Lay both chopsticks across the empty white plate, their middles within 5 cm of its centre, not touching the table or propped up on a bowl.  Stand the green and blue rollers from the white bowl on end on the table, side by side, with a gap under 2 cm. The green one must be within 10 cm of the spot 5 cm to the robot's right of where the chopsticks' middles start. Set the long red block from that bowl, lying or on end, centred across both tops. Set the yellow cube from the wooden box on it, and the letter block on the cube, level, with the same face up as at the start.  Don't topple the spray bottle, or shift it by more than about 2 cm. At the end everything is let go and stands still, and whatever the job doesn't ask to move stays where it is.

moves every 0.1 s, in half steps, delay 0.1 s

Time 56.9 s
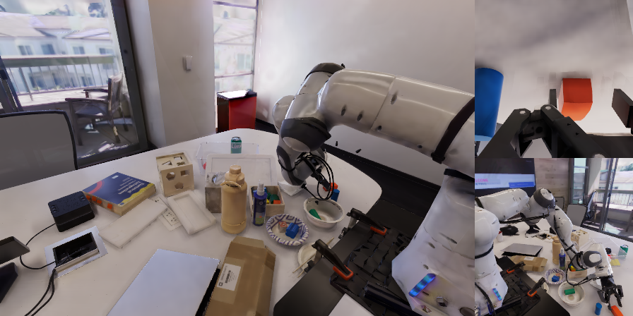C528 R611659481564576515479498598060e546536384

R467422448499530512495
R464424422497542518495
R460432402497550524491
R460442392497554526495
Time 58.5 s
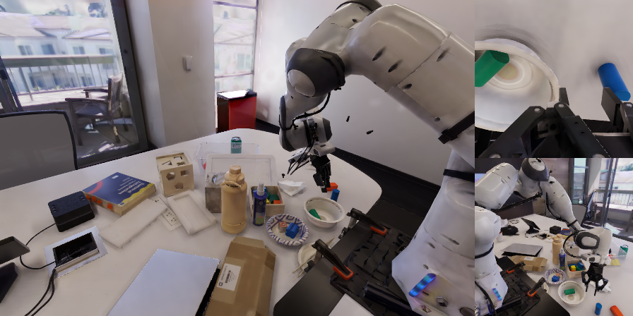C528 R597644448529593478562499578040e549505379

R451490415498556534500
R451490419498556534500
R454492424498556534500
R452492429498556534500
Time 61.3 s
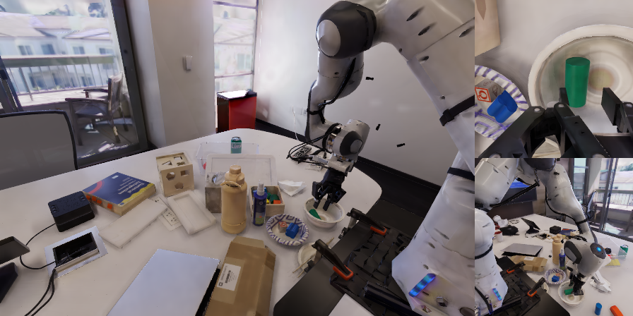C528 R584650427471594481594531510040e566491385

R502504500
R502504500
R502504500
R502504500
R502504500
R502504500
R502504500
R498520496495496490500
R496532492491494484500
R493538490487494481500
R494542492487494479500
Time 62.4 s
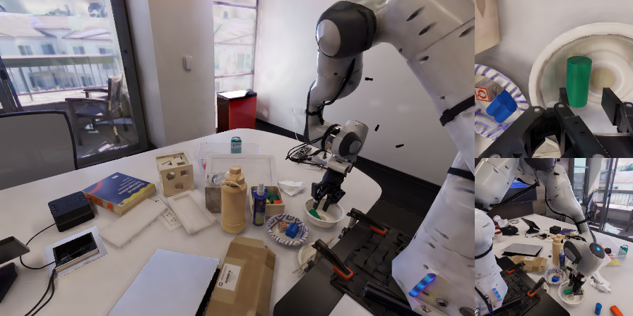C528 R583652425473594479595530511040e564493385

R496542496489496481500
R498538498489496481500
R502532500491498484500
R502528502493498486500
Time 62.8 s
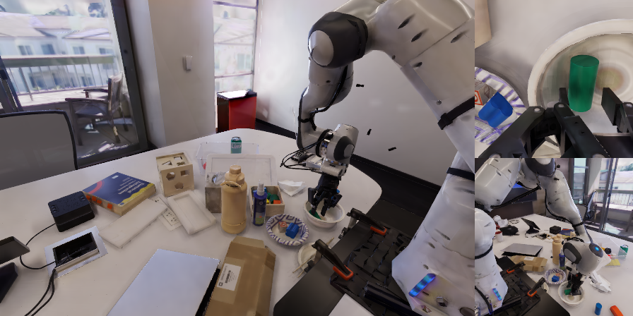C528 R581656424478594475596525512040e561496385

R502526504495500490500
R502522504495500490500
R500520504498500492500
R500520504498500492500
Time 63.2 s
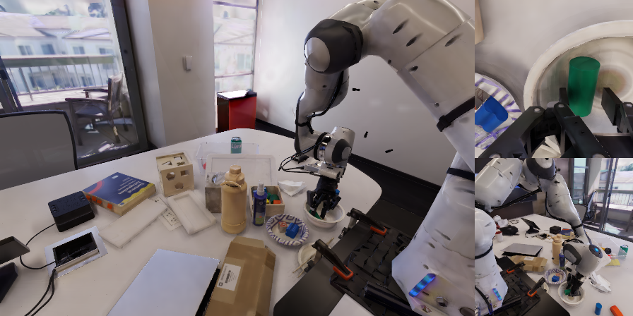C528 R581658423480594474596524512040e560499386

R500516504498502492500
R500514506498502494500
R500512508498502494500
R500510508498502494500
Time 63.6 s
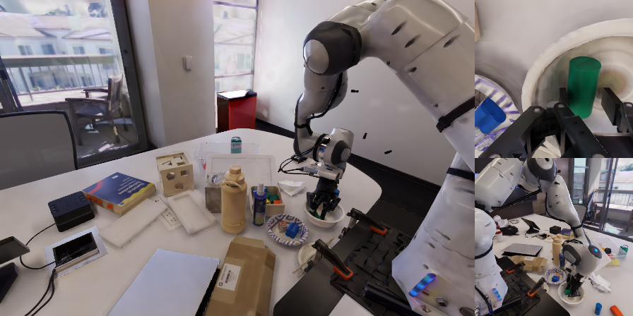C528 R581659423481594473596523513040e559500386

R498510508498502494500
R500510508498502494500
R500508506498502494500
R500506502
hold
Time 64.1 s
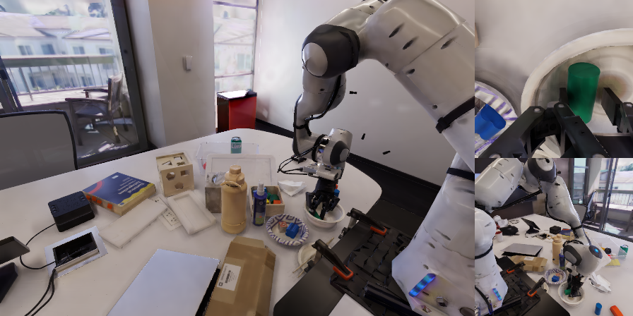C528 R581660424482595473597522511040e559501386

hold
hold
R502498500
hold
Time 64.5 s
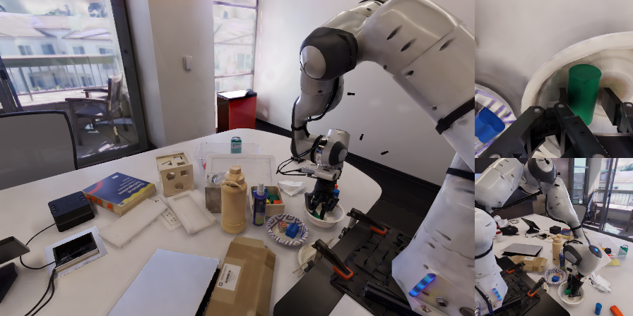C528 R581661424484595473597520511040e558502386

hold
hold
hold
hold
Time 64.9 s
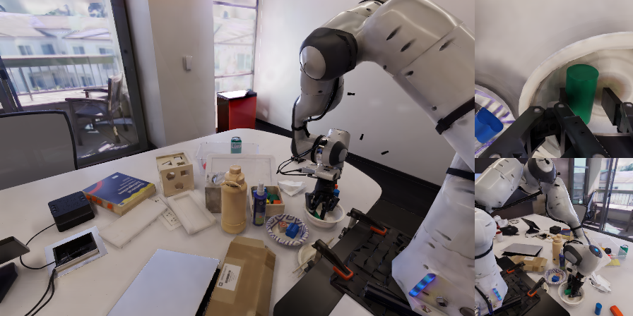C528 R582661424484595473597520511040e558502386

hold
R498498498500500502460
R498498498500500502460
R498498498500500502463
R498498498500500502471
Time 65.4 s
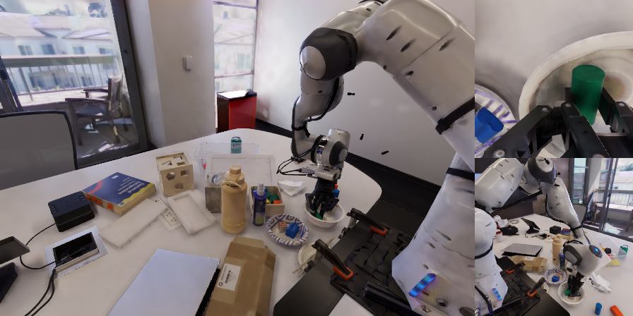C528 R582661424484595473597520511029e558502386

R500498500500500502471
R500498500500500502471
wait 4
R506476506502498502490
R513454511
R527428518513490511490
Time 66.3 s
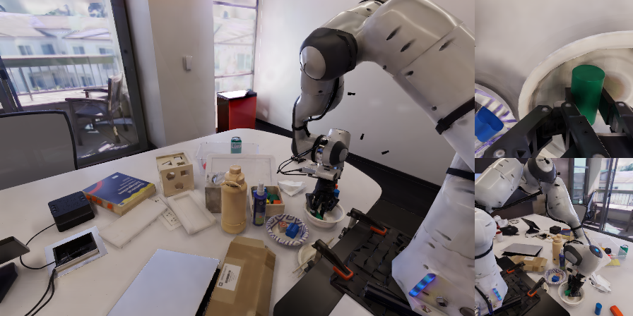C528 R582660424484595473597520511029e558501385

R533406520523484521490
R539400518532478528490
R541402516538478534490
R543416520540478536490
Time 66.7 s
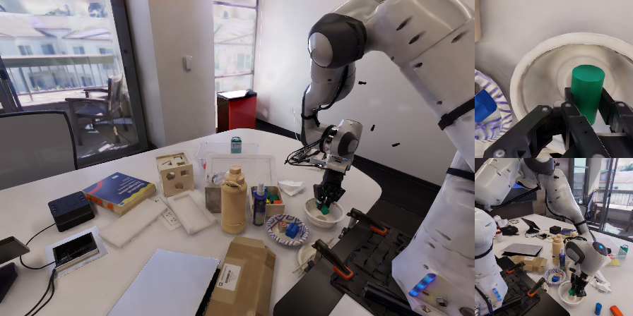C528 R588651429478596480594526522029e563494385

R545428521542478534490
R546442525542476532490
R542452526542476532490
R538462526542476534490
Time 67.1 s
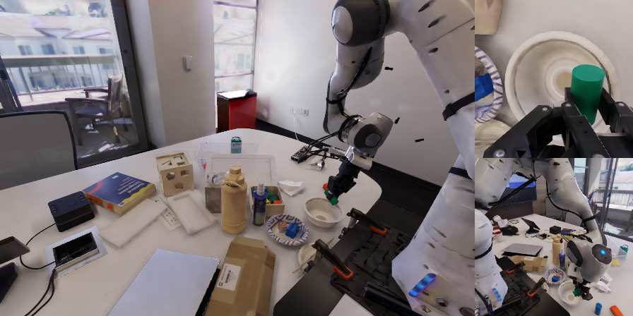C528 R597642434463593496584535542029e576485387

R536468528542476534490
R538474530542476534490
R540480534542476534490
R540484542542476532490
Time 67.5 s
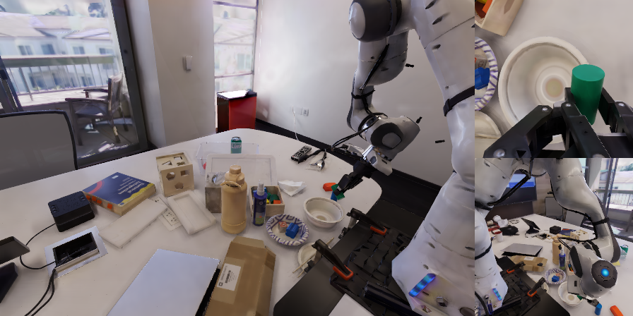C528 R602639437449586507572539557029e586484390

R543492546542476532490
R543506548542476530490e585548551
R543518546540474530490e587564557
R541530546538474528490
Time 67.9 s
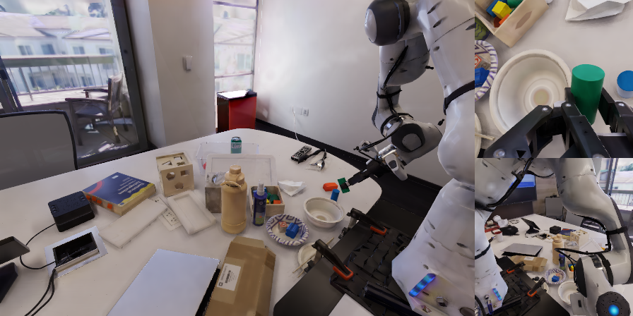C528 R609634442434573517558535574029e598486394

R541536546536472528490
R541542546536472528490
R539546544534470530490
R536554542534470530490
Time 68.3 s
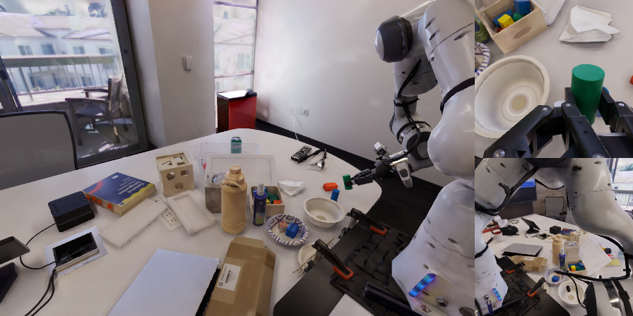C528 R616635449422558523544525586029e611496401

R532560540534468530490
R524574539534468530490
R516580535532470528490
R507572526523476523490
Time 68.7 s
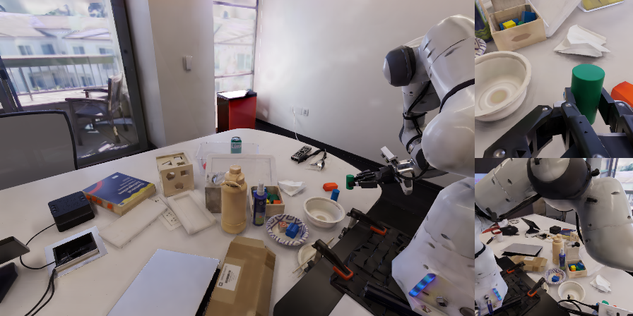C528 R621639456412541522529512595029e623511406

R497570516515480517490
R488564509511484513490
R484556507507486510490
R484548505506488508490
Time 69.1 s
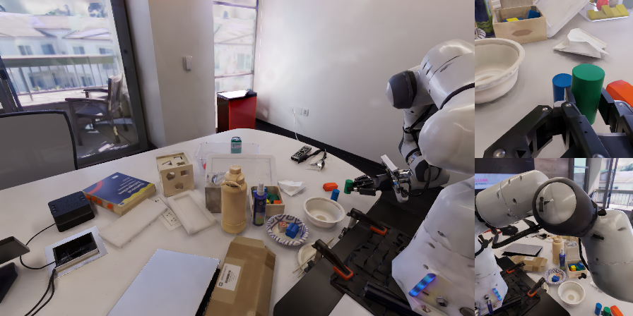C528 R622648458407531519521504598029e631526407

R486542503504490508490
R488536501502492506490
R490534499502492506490
R490534499502492506490
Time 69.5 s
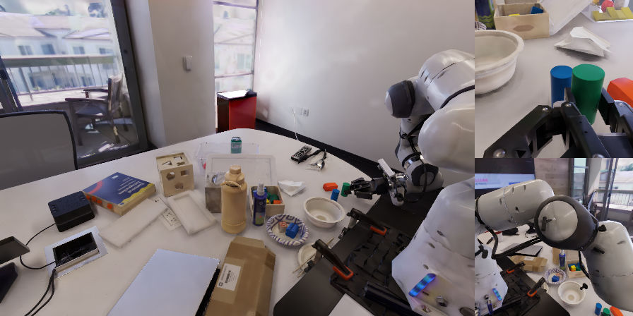C528 R621651459406529517518501598029e632532407

R490534499502492506490
R492528496500494506490
R494524496498496504490
R494518494
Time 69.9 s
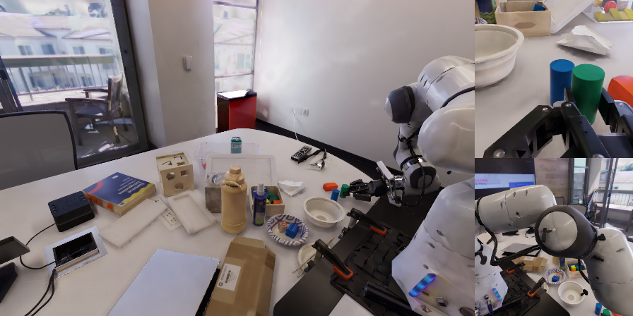C528 R620654460405527515516499599029e633536407

R494514494
R494512494
R492512494
R494512496
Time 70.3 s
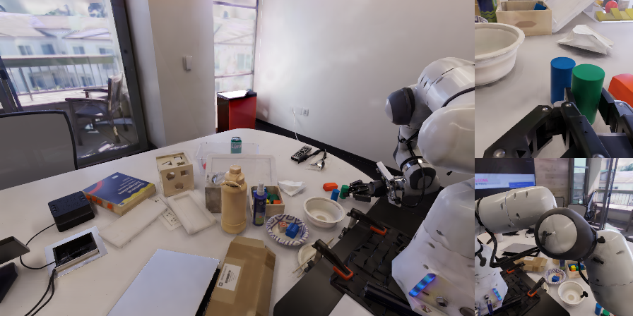C528 R620654459405527515515499599029e634537407

R496510498
R500506500
hold
hold
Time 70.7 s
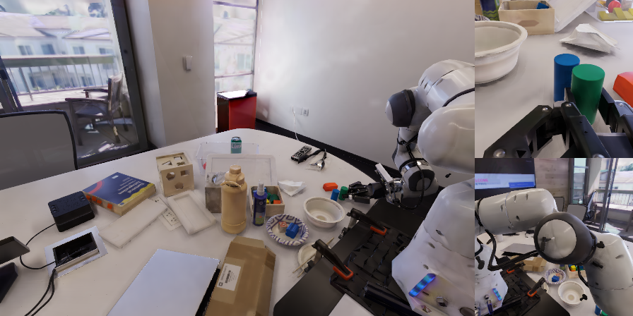C528 R619656459404526514514499599029e634538407

hold
hold
hold
hold
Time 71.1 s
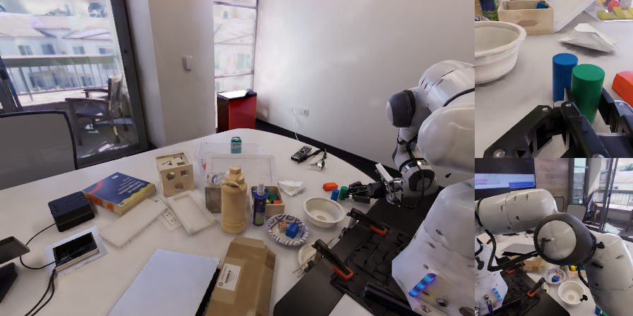C528 R620656459404526514514500599029e634539407

hold
R494504498
R490508499
R488510499
R488512497
R490516497
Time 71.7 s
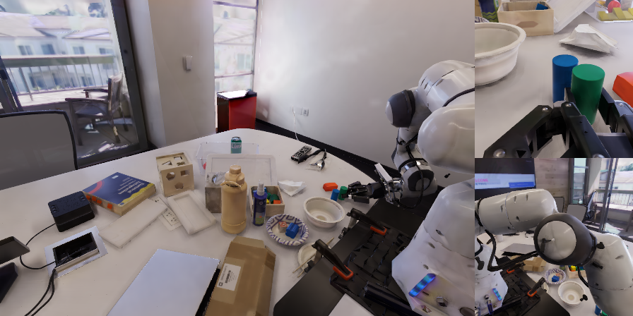C528 R618656459404525514514501599029e634539407

R494516498
R496516498
R498514500
R498512502
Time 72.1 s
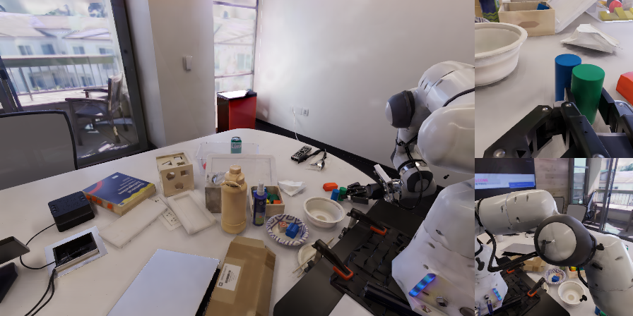C528 R618657459404525514514501599029e634539407

R498512502
R500512504
R500512504
R500510504
R498508504
R498504502
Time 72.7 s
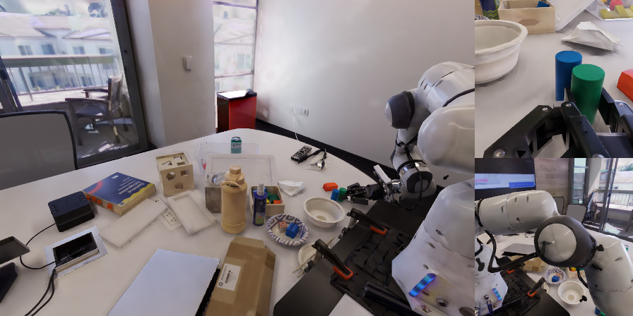C528 R618658459404526513514501599029e634540407

R498502502
hold
hold
hold
hold
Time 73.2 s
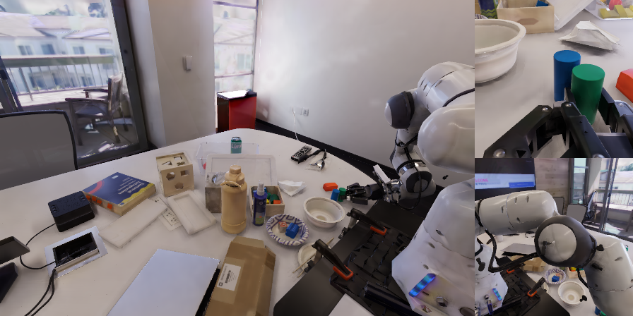C528 R618658459404526514514501599029e634540407

hold
R502502498
R502502498
R502502498500500498532
R502502498500500498532
R502502498500500498532
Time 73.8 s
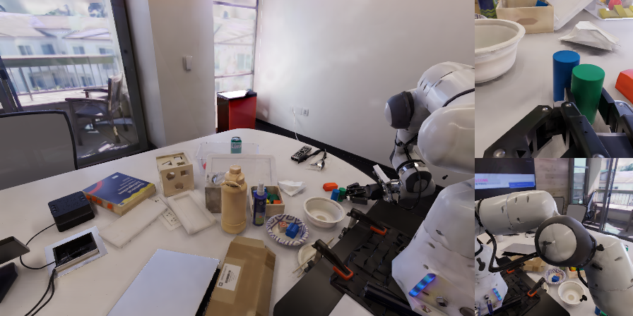C528 R618658459405526514515501599033e634540407

R500498496500500500523
R500494496500500500515
R500494498500500502506
R498492498
